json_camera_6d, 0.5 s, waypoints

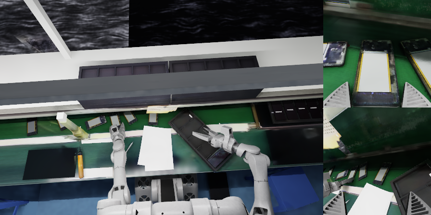R 238 150 1306, -68 -27 68, 72 -16 67, 99. L -346 143 1619, -24 -38 89, 94 -31 12, 85. Camera 1540, -1 -40 -91
{"right": {"position": [0.238, 0.150, 1.306], "rotation": [0.075, -0.948, -0.308, 0.725, -0.160, 0.670], "gripper": 0.099}, "left": {"position": [-0.346, 0.143, 1.619], "rotation": [-0.228, -0.874, -0.430, 0.944, -0.306, 0.122], "gripper": 0.085}}

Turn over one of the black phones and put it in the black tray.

{"right": {"position": [0.238, 0.151, 1.306], "rotation": [0.074, -0.949, -0.308, 0.725, -0.161, 0.669], "gripper": 0.100}, "left": {"position": [-0.348, 0.143, 1.620], "rotation": [-0.222, -0.876, -0.428, 0.946, -0.299, 0.122], "gripper": 0.066}}
